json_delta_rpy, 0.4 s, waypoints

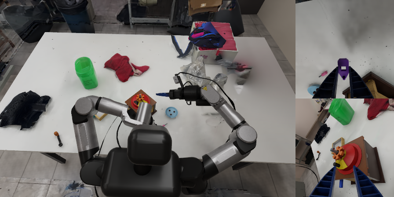R 447 -72 226, 23 89 -40, 58 -46 -68, 33. L 261 -23 78, 11 -12 -99, 10 99 -11, 19. Camera -130 -32 1051, 55 3 -83, 5 -100 0

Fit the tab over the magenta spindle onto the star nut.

{"right": {"position": {"x": -4.5, "y": -15.0, "z": -3.6}, "rotation": {"roll": 11.3, "pitch": 15.8, "yaw": -9.5}, "grip": 0.34}, "left": {"position": {"x": 28.3, "y": 6.6, "z": 51.3}, "rotation": {"roll": -13.5, "pitch": -5.2, "yaw": 14.1}, "grip": 0.00}}
